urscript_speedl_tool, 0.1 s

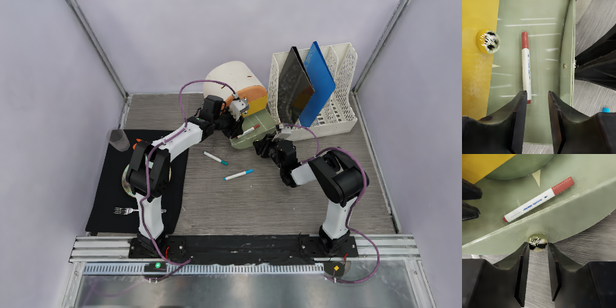R 86 899 566, -42 24 87, 83 48 27, 22. L 10 843 600, 73 54 41, 51 -3 -86, 25. Camera 963, -3 87 50, 100 3 0

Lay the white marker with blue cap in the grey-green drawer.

speedl(in_tool([0.000, 0.000, 0.000, 0.00, 0.00, 0.00]), a=5) # right
rq_move(255) # right
speedl(in_tool([-0.125, 0.121, -0.144, -0.02, -0.42, 0.20]), a=5) # left
rq_move(155) # left
